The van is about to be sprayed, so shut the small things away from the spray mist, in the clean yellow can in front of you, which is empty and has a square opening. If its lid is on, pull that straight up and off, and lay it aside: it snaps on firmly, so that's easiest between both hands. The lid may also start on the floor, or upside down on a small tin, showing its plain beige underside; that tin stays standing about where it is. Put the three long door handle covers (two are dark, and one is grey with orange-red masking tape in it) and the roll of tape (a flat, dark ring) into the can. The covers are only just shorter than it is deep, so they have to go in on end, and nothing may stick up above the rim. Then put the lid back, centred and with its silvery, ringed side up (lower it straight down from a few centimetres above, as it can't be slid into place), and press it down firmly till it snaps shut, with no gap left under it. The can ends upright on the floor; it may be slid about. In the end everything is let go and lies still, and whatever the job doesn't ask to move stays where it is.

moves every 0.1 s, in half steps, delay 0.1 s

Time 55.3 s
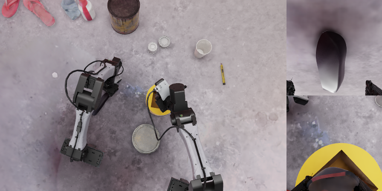C582 R515750291463580547583506555036 L441807298469588463580503440062

R491522533520502508500 L494520494500502500500
R494532524518500508500 L488540485500504500500
R501538515518500508500 L484552480
R508538510520500508500 L483560481
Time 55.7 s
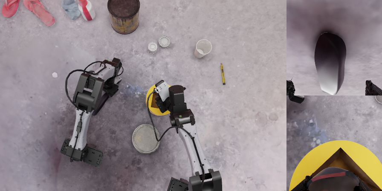C582 R516757290464580548584505554036 L441809297469588464580503440062

R507544513520500510500 L485560486
R501550510520498510500 L484562485
R491562516518496508500 L484562478495502504500
R486578520516494509500 L482562474493504505500
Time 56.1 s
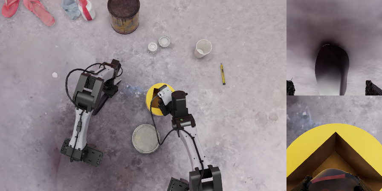C582 R520767287465579551585504553036 L440813297471590467580504440062

R485574522513496508500 L482554474493502505500
R485560522514496510500 L483546476493502505500
R483532525516496509500 L483536476491502505500
R482518526517496511500 L483528476491502505500
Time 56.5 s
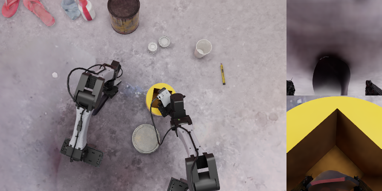C582 R520781287465579550585504553036 L440816297471590467580504440062

R482502526517496511514 L482528474491502505495
R482490526517496511511 L482528474491502505495
R483486525516496509507 L482528474491502505493
R485490522513496508500 L484528478491502505493
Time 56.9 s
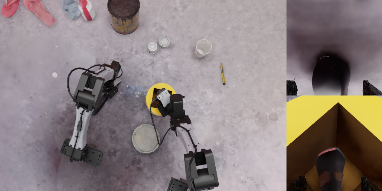C582 R520783287465579551585504553048 L440816296471590467580504440057

R485490522513496508500 L486528479493504505493
R485488522513496508500 L487526481493502505493
R486488520512496509500 L491518486495502504493
R487488517511498507500 L495508493496500501493
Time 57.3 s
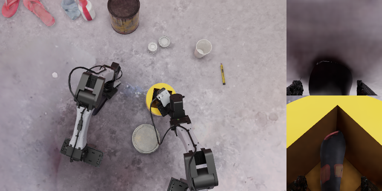C582 R520784288464578552584503554048 L438819294469588465579503439047

R490488514509498507500 L497504499500500500493
R491488512508498506500 L497504499500500500493
R494490508 L497504499500500500493
R497496503 L497504499500500500493
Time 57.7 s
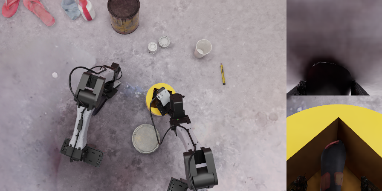C582 R518783290462575554584504555048 L438819294469588464579503438038

R500498500 L498504501500500500493
L498504501501500502495
L498504501501500502495
R502468499 L498488501501500502506
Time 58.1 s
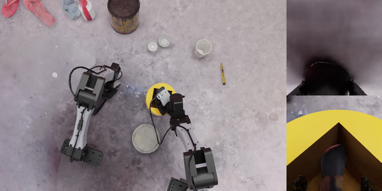C582 R518782290460574555583504555048 L438819294469588464579503438035

R502434499 L498472501
R512404485488502491500 L500438500
R520368478482502485500 L499404498
R536350464469500473500 L501368504
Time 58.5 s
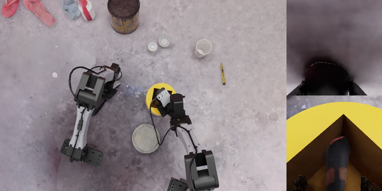C582 R518779288461577551583506555048 L437818292468587463578503438035

R553360439454500459500 L510338516
R552416431457500462500 L510364517
R545468429464500470500 L507404502
R534500435473498478500 L502442489
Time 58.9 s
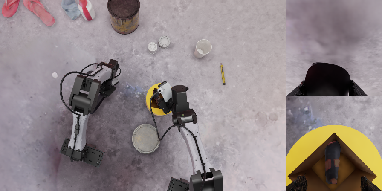C582 R521759286469585542584505553048 L437804295468589467578505438035

R527496456483498483500 L503456484494498500500
R521484476493498487500 L504458488
R518480485498498488500 L504462494
R514476493501498491500 L506466500
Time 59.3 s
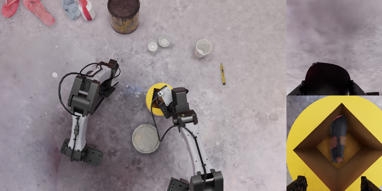C582 R523761280473590533585506553048 L437802294467588464578504438035

R508474499504498494500 L507478502
R504474505 L506492500
R500482506 L506502498
R499492504 L504504501
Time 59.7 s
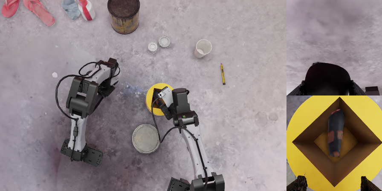C582 R525759278476592532584503554048 L437797294467588465578504438035

R499502503 L504504501
R499504503 L504504501
R499504503 L504504501
R499504503 L503504501
R499504503 L503504501
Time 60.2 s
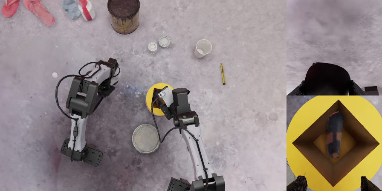C582 R525758279476591533584502554048 L437797294468588464579504438035

L503504501
L501504502
L501504502
L501504502
L501504502
L501504502
R536502475478512491515 L532462499503512484500
R573500449456524484515 L564420496504524469500
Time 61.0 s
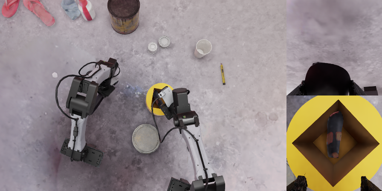C582 R526757279476591533584502554051 L437797293468588464579503439035

R606470422439532477508 L595382494507536455500
R621452393423538474500 L616358491508544446500
R621464368411538472500 L622362480505548443500
R617484352403538471500 L621376470499548445500
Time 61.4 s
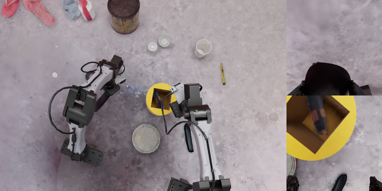C582 R541747276488597521592503540062 L451782295482595474569494428035

R596564353403536473500 L626386472499548443500
R578624362407534476500 L635386480502550440500
R551666388421526479500 L642382481505550437500
R534682411434522483500 L646380482506552434500
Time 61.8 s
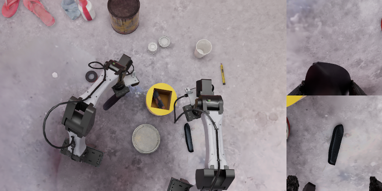C582 R556753263500599487597503522062 L469768293501597477547479415035

R521684435450518486500 L648386479507552432500
R516684456464516487500 L648390479509552429500
R512682468473514489500 L644400476509554429500
R510684469474514488500 L643404479508554427500
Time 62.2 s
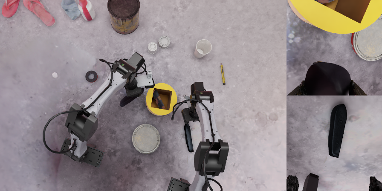C582 R559780256503594465599502514062 L491754292525594477519472406035

R509662459478510491500 L638418481508554427500
R507638449480508492500 L629438482506556428500
R507596449485506495500 L617462482505556430500
R506572445485506495500 L612470486507556430500
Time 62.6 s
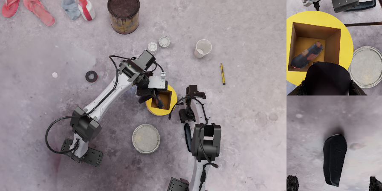C582 R560803255504591460599500511062 L508743291546585474490476403035

R504546446485504495500 L607486490507544442500
R504530446483504495500 L605498492509532452500
R502520446482504496500 L579516495507520466500
R502514446480504497500 L555528499506512475500
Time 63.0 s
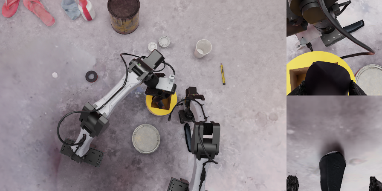C582 R560810255505593463600499510062 L523743288557573463465481408035

R501514442478504497500 L535534509507508478500
R500512441478502497500 L527544510505506483500
R499510445478502497500 L512554504505506485500
R500504458482502498500 L504558499505506485500
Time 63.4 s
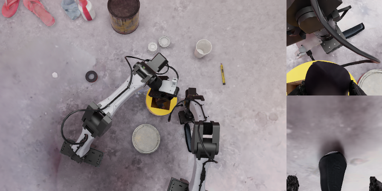C582 R560811252505591460600498509062 L526747287559571461462482409035

R499498475489500500500 L490566491505506485500
R499494485494500500500 L487554492508504482500
R499494492 L494544502513504476500
R499494498 L499542503513504478500
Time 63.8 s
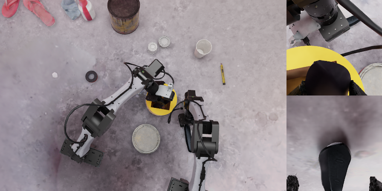C582 R560812248506589455600498509062 L522763283557572459462479410035

R500496500 L508552506512504479500
R499496503 L513566508510504481500
R499498504 L517566511508504482500
R499498504 L517570511507504483500
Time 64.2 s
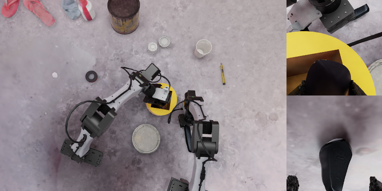C582 R560812247506588454600498509062 L521772283558571461461482410035

R499498504 L514562510505504485500
R499498504 L513550508505504485500
R499498504 L514528510505504485514
R499498504 L514516510505504485511
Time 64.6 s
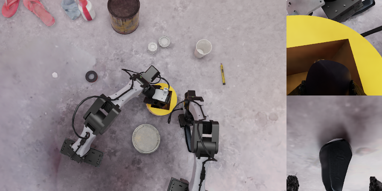C582 R560812247506588454600498509062 L521780283559571461461482410037

R499498504 L511512507504504488507
R499498504 L510512505504504488500
R499498504 L510514505504504488500
R499498504 L510512505502504489500
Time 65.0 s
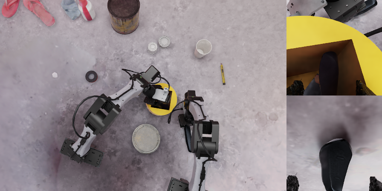C582 R560812247506588454600498509062 L521780283559571462461484409047

R499498504 L507480502501504491500
R499498504 L503442501500502494500
L488406519506502504500
L475376538514504516500
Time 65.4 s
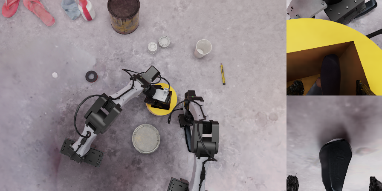C582 R560812247506588454600498509062 L522780283560569460459484410047

L452352572527506533500
L423350593536510553500
L422392560528508548500
L425452516510506541500
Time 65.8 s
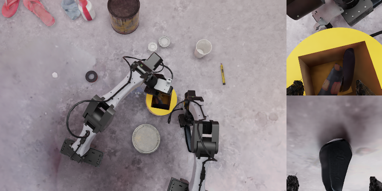C582 R560812247506588454600498509062 L521759297554579471458495409047

L431522474493504539500
L451526471492502531500
L468518482495502521500
L476514485497502516500
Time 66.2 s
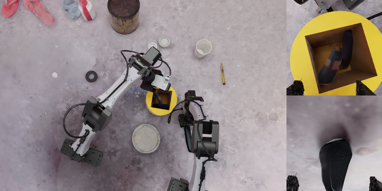C582 R560812247506588454600498509062 L514756298545585472458492410047

L482508492498502511500
L490506495498500507500
L495502498
hold
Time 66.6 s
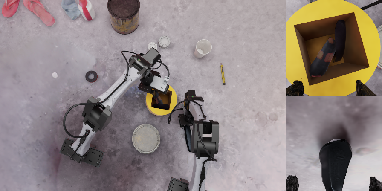C582 R560812247506588454600498509062 L511757297539587470458488410047

hold
L504498501
L504498501
L503498503
L503498503
L503498501
L504498501
L503498501
L459522515504496505500
L411548530508490512500
L372566541514488516500
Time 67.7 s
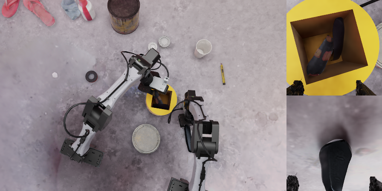C582 R560812247506589454600498509062 L508761296536587468459484410047

L357550564526488514500
L367530579538490510500
L373526579541494509500
L374534575540496511500
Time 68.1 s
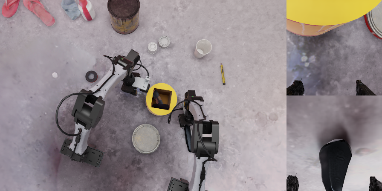C582 R560812247506589454600498509062 L484775300528591470471479407047

L369542572537496514500
R500518494 L365546574536496517500
R501536485500504500500 L363546574536496519500
R501550478 L360548573535496520500
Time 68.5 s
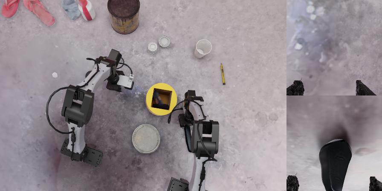C582 R560812248506589454600498509062 L462785306521596480479484404047

R502562470 L357552570533496522500
R502566463 L355558569530496523500
R502570463 L353568563526498527500
R502570463494504500500 L351580557523498528500
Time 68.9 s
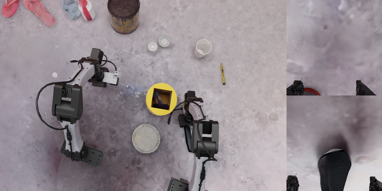C582 R561815248506590457600498508062 L440793315513599493487495401047

R503568461492504501500 L350584549521496529500
R502558459492504501500 L381584542519498523500
R503552461492504501500 L411584536516502520500
R501542461492502501500 L452572526514506514500
